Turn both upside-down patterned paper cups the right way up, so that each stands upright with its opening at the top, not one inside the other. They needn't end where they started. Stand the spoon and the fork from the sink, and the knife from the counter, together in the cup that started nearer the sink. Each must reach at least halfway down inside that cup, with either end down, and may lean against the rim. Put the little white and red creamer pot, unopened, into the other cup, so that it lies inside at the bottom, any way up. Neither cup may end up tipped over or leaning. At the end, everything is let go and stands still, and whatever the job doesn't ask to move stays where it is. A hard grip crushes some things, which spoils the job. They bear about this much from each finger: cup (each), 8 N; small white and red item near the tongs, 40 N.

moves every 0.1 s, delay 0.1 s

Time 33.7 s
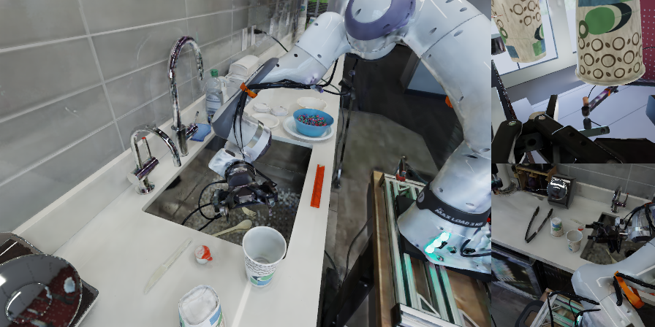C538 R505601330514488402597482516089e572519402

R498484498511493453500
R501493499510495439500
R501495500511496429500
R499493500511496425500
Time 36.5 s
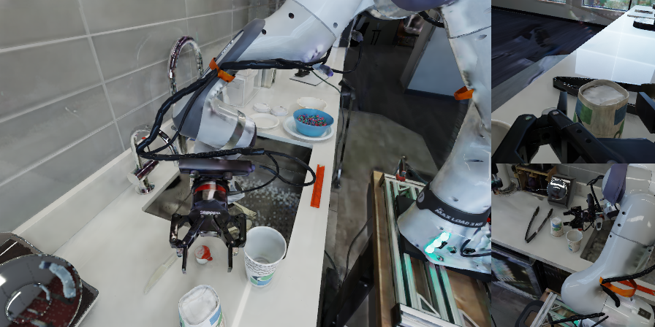C538 R488602298508519402401495491072e561498366

R493494487503504497500
R493494488503504497500
R493494488502504497500
R493494487502504497500
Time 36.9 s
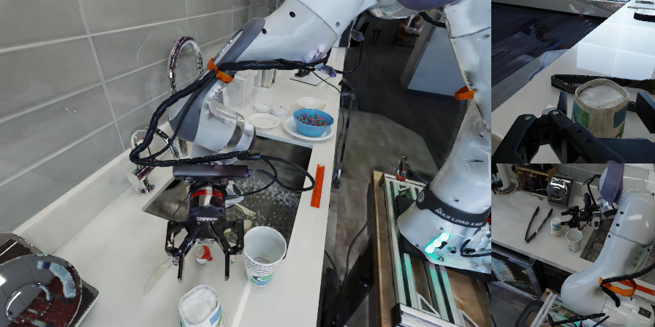C538 R487603295508523403400498491072e561498364

R493493489502504498500
R494492492501504499500
R495491494501503499500
R495491496500503499500
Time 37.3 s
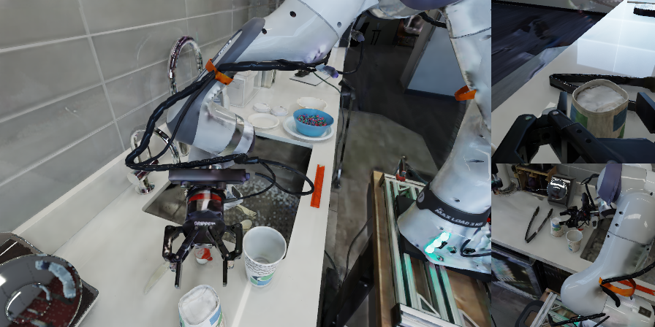C538 R486604293508524403400500492072e561498363

R496491496500503499500
R496491496500503500500
R497493497
R499495498
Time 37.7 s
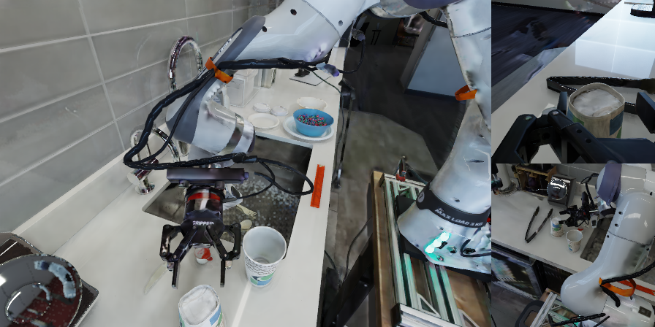C538 R485602292506524403400500494072e561497362

R501498500
hold
R501501502
R500502501
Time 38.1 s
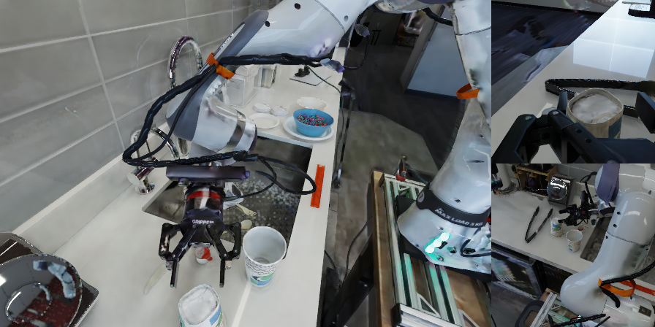C538 R485601292505524403400500495072e562496361

hold
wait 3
R498502497
R496503495
R495504492
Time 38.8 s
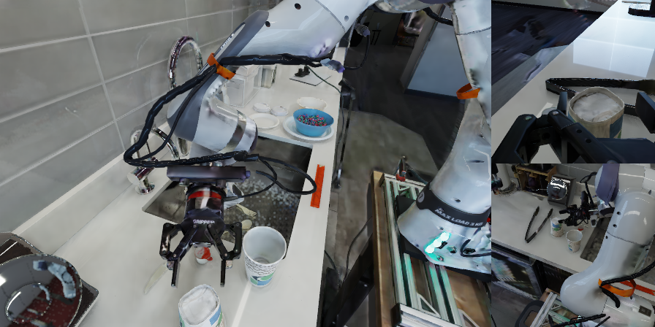C538 R485601292505525403400500495072e562495361

R494505491
R494504493
R494507495
R494509497
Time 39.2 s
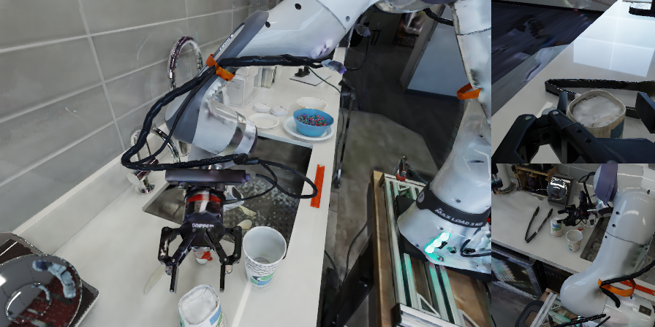C538 R485601290505525403400500495072e562495360

R494510497
R494512497
R494513496
R493512496
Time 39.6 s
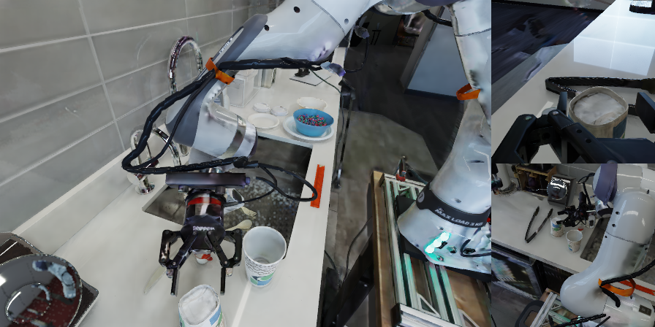C538 R485603289505525403400501495072e561496360

R493512494
R493511493
R493510493
R493509491
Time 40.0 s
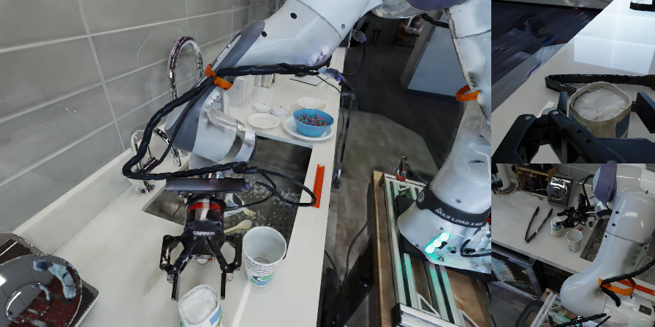C538 R486606288505526403400502495072e560498360

R493509490
R493508491
R493508490498500502500
R493509490498500502500
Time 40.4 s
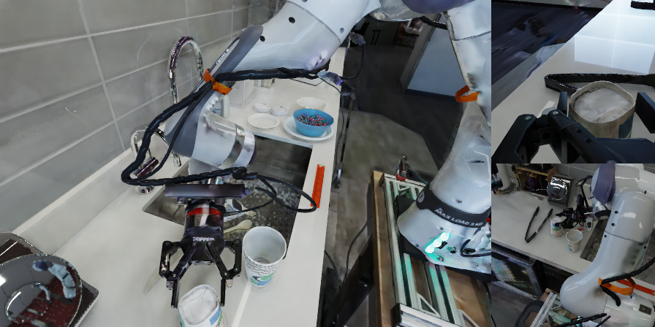C538 R486607286506526404400502495072e559499359

R493508491498500502500
R493509491498500503500
R493510492498500503500
R493510493498499503500
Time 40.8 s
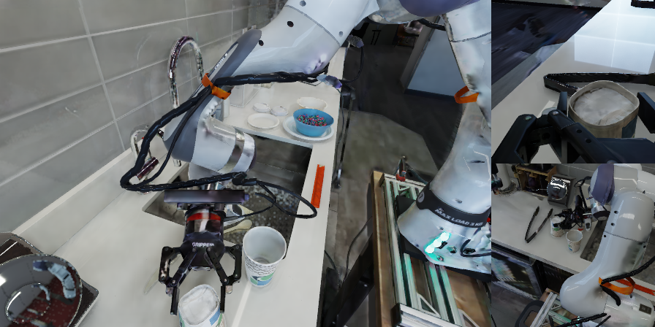C538 R486609285505526404400503495072e558499358

R493511493498499503500
R493512494498499503500
R493512494498500503500
R493512495498500502500
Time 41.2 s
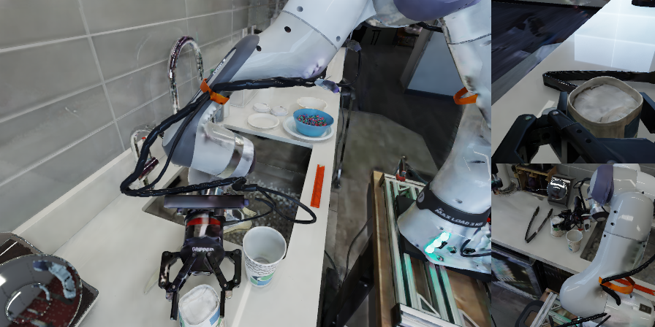C538 R486611284505526404400502495072e557501358

R493512495498500502500
R493511495498500503500
R493512495498499503500
R493512495498499503500
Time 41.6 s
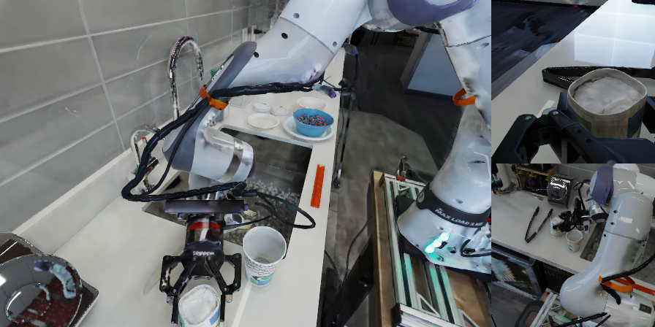C538 R486613283505526404400503495072e556502358

R493512495498499503500
R493513496498500502500
R494513496498500502500
R494512497498500503500
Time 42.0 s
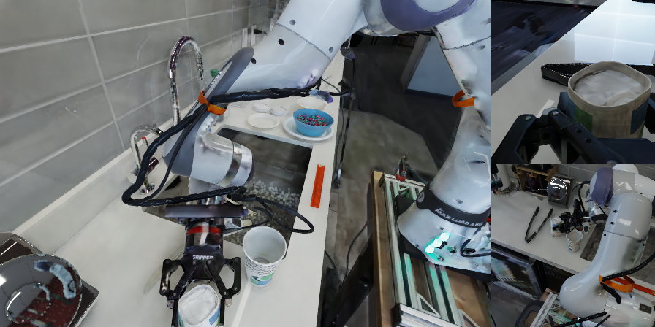C538 R486616283505526404400503495072e555504358

R493512497498499503500
R493513497498499503500
R493513497498499503500
R494515497498499503500
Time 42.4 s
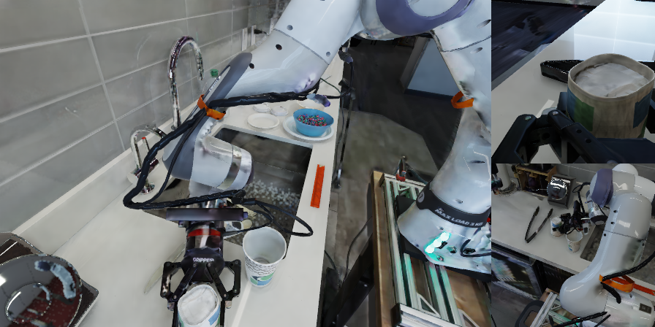C538 R486618283505526404400502495072e555505358

R494517497498499502500
R500500500500500500500
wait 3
R500494500
R500488500
R500474500
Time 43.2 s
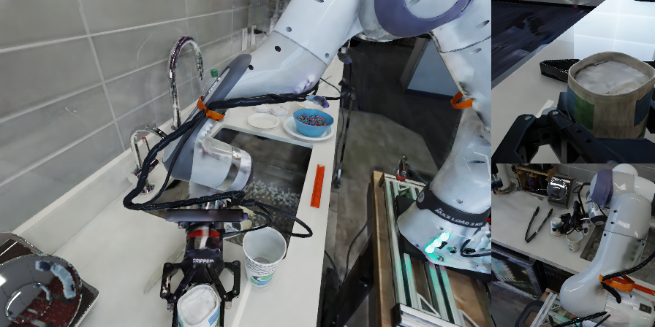C538 R485618282505526403400502495072e555505358

R501461500
R502448501
R504439501
R506452502
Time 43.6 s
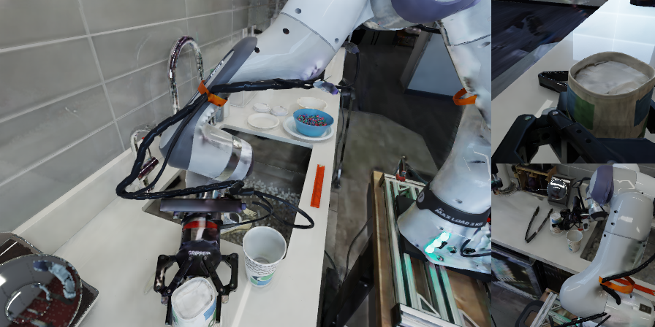C538 R484609282505527404400501496072e558500358

R508468502
R509484501
R508493500497499498500
R505496500497500499500
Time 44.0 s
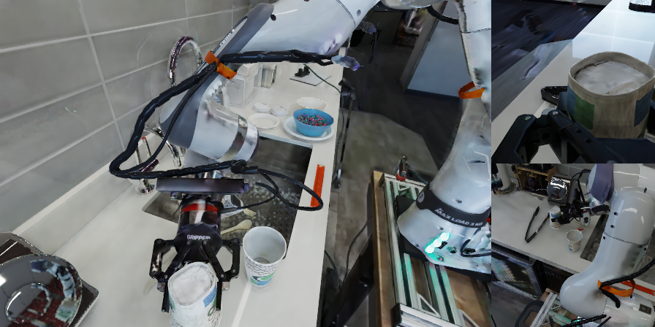C538 R485600282505528404400501495072e562494357

R501497500
R498497500
R497498499
R497499499
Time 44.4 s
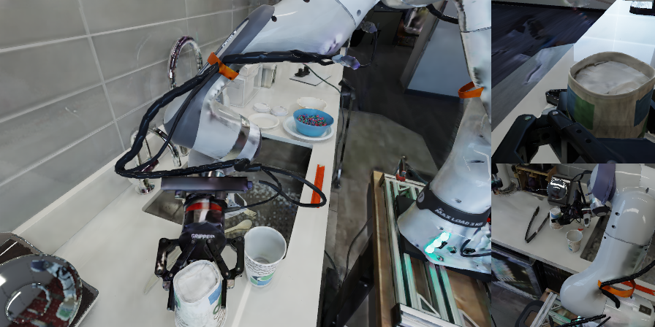C538 R486599283505526403400503496072e563493358

R497499499
R497500499
R497500500
R497500500
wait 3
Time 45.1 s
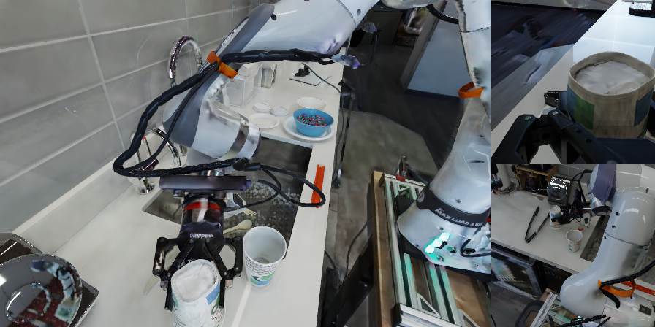C538 R485599283505525403400502496072e563493358

hold
R500502500
R500502500
hold
R500502500
R500502500
R500502500
R500502500
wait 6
R496501510499503502500
R493502520497506504500
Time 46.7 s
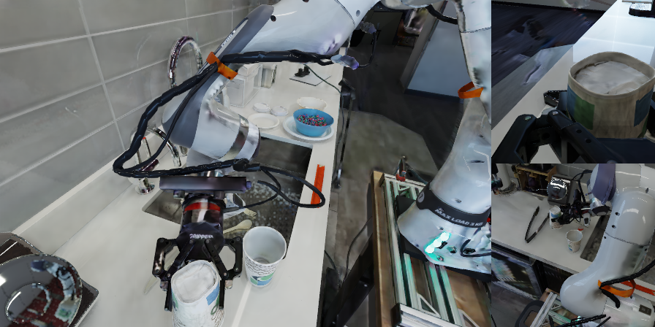C538 R485599283505525403400502496072e563494358

R489502533495510506500
R487502543493513508500
R489501546492514508500
R490500547491515509500
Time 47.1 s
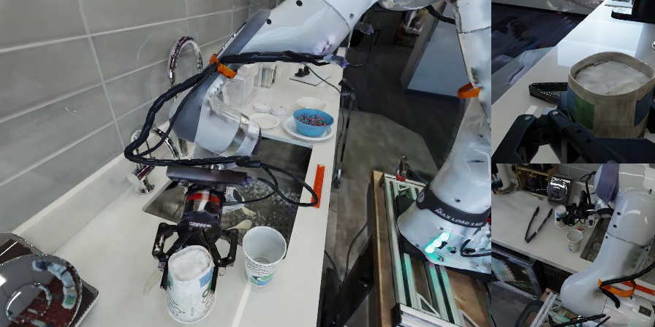C538 R481600291494522403400495505072e563495361

R491500546490515509500
R492499542491514509500
R492501541491515510500
R491503541491515510500
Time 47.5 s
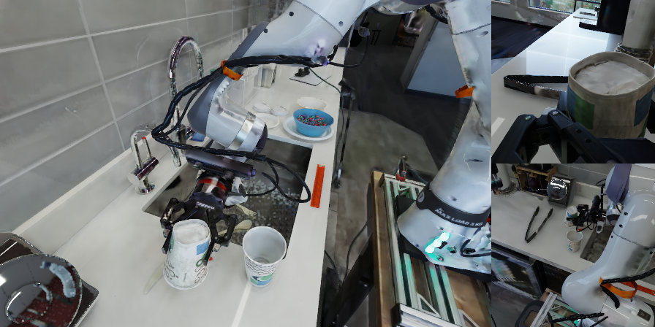C538 R476602306478514403403486521072e563497369

R493503537491514510500
R493503535491513509500
R493502533492513509500
R496500522498509517500
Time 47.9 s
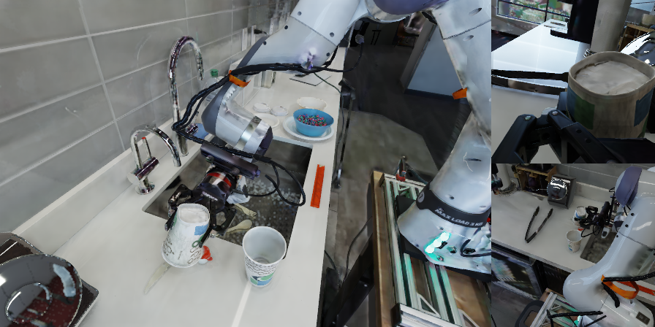C538 R473604318463504407409479535072e563501376

R499498512505506525500
R500496503516503542500
R500494499522502553500
R501493497518501543500
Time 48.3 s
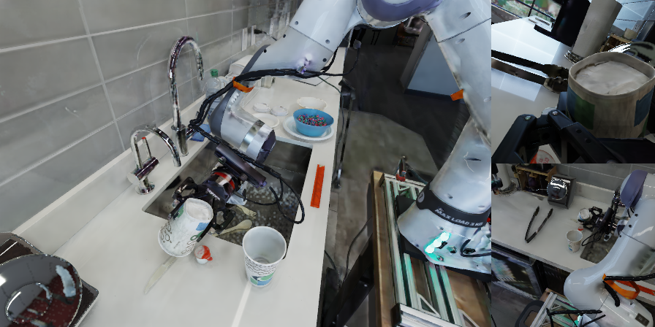C538 R472605323458499409422450537072e563503379

R501493498521501548500
R501494498523502553500
R501494498519502544500
R501494498521502549500e501497499
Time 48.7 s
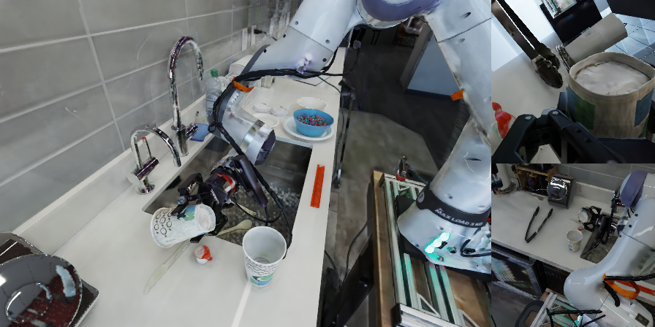C538 R472605322458499409457412521072e563503379

R501494499523502554500e501497499
R502495498519501543500
R502496499521501548500
R502496498524501553500
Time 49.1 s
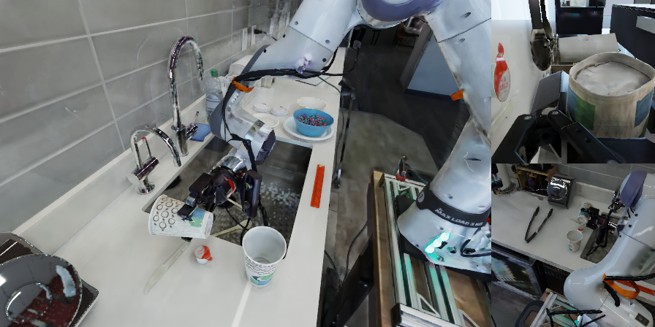C538 R471604322457499410505400499072e563503379

R502496499520501543500
R502496499522502548500
R502496499524502554500
R502496499520501544500
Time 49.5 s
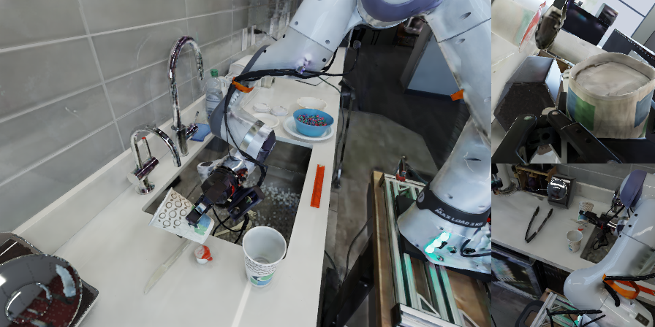C538 R471605322457499410551417477072e563503379

R502496499518501540500
R502496499517501538500
R495503505511501532500
R488510512506501525500
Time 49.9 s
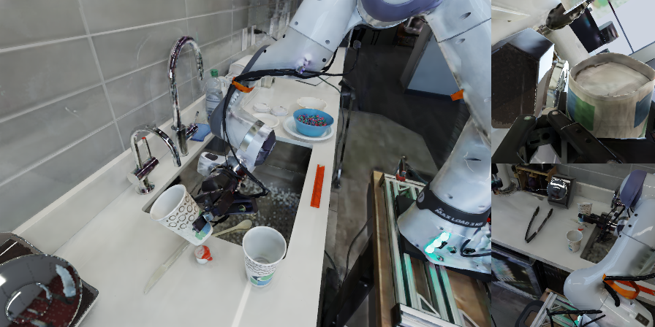C538 R471604322457498410579451463072e563504379

R478518519501500521500
R471523522499499520500
R468526523498497520500
R465527519500495521500
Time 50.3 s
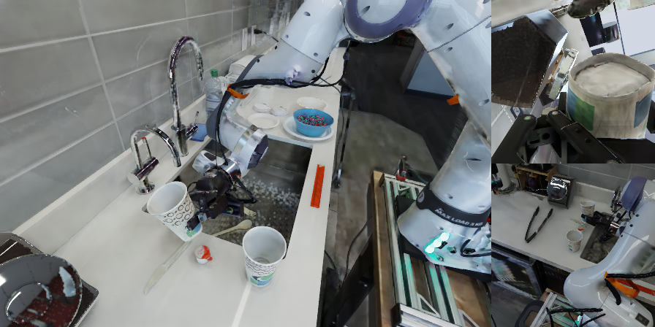C538 R464609329456491411587471460072e559514382

R465524515501494521500
R468521511502493519500
R476515506502494514500
R484516503503494512500
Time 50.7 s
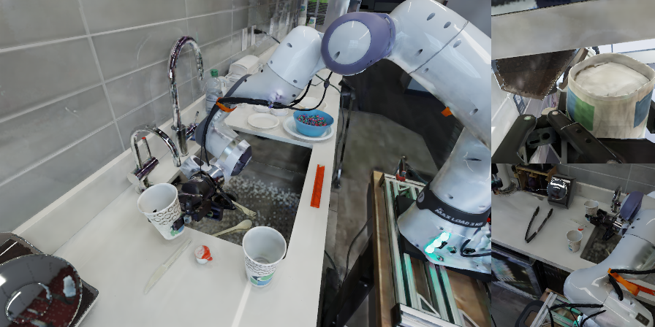C538 R455614333460485410591486462072e555529384

R490516501503495511500
R494516501502495510500
R497514502502496508500
R498511502501496507500
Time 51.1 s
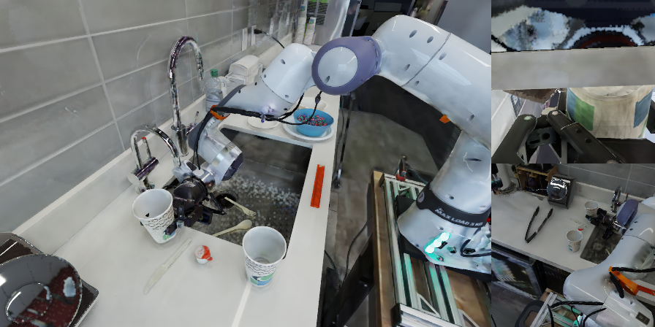C538 R451620333463484408593495464072e553539383

R500510502501496505500
R501509502501497504500
R502510501501497503500
R503510501501497502500
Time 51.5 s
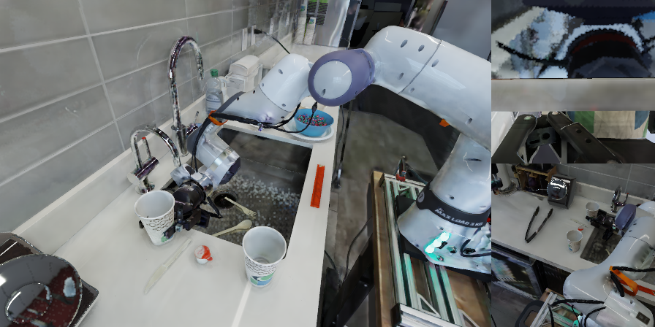C538 R450622333464483408593497464072e552544383

R504506501501497502500
R504503501501497502500
R504500502501497502500
R504499502501497502500
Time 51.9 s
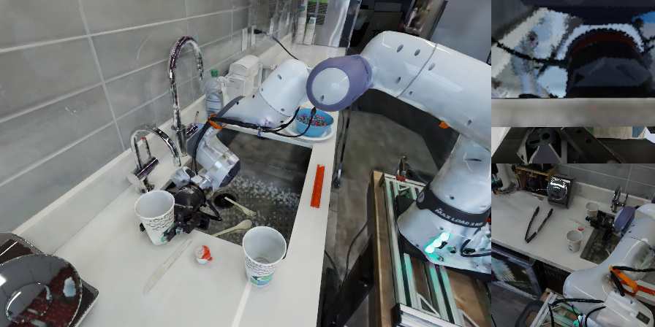C538 R450625333464482408593498464072e552547382

R504499501501497502500
R504499501501497502500
R503499501
R502500501
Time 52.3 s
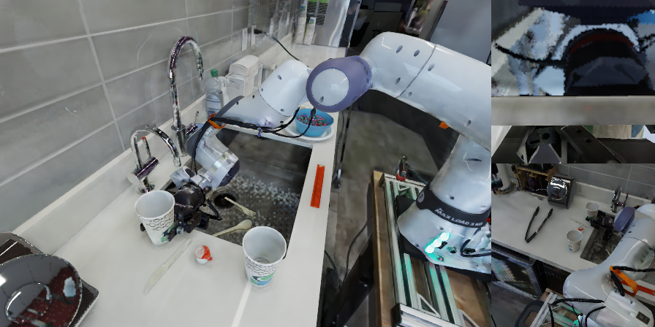C538 R450624333466483407594499466072e552547382

hold
hold
hold
hold
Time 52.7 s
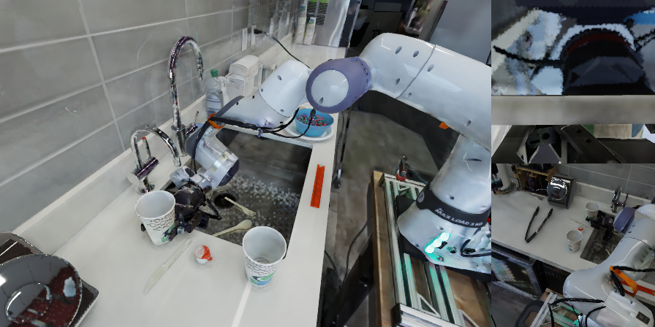C538 R451625333468483407594500467072e552548382

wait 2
R500498501500501500517
R500498501500501500517
R500498500500501500514
hold
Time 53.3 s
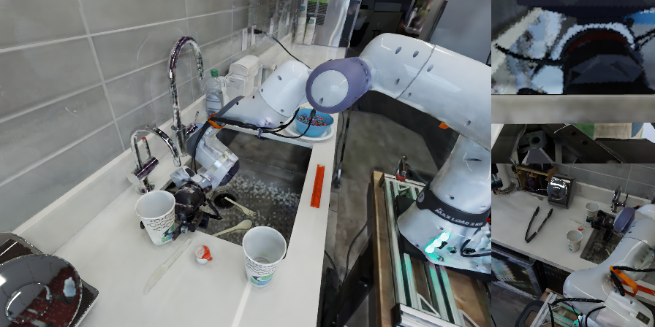C538 R451625334467483407594500467087e552548383

hold
hold
hold
hold
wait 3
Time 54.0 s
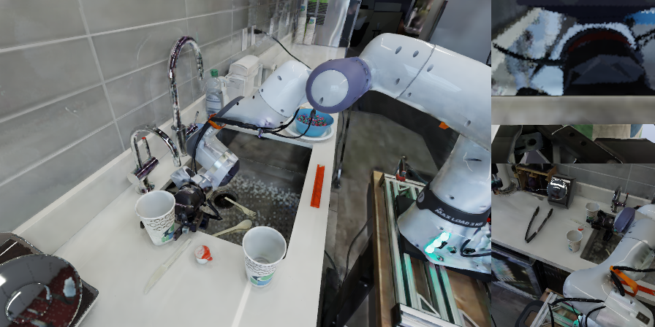C538 R451625333467482407594500467089e552548383

R499499501
R499499501
hold
hold
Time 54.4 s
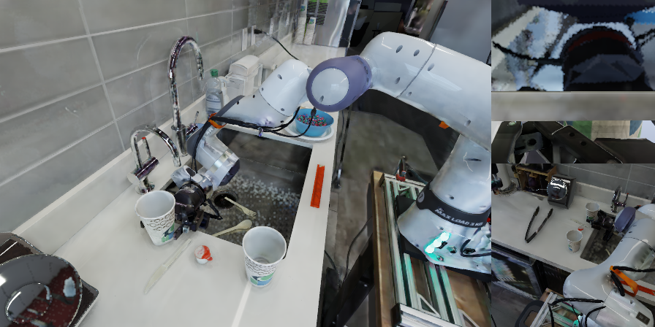C538 R451624334467482407594500467089e552547383

R498502500
R498502500
R498502500
hold
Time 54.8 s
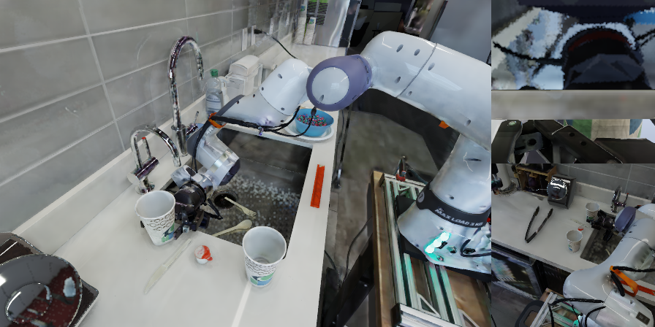C538 R451624334467483407594500467089e552547383

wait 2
R502497509
R505495518
R510491531501499500500
R516488541
R521486544502497500500
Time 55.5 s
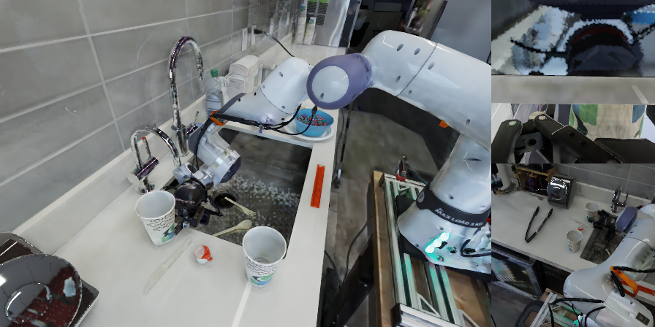C538 R451623338465483408593500464089e553546385

R529485543505495499500
R534486540508493498500
R538485537510492498500
R532487526508493498500
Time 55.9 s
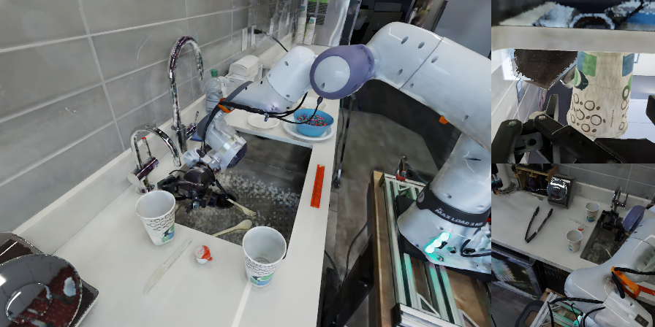C538 R456620352465487407593503464089e556541390

R538488520511493497500
R545490516514492497500
R549491514516492497500
R553492510521492496500e518433494
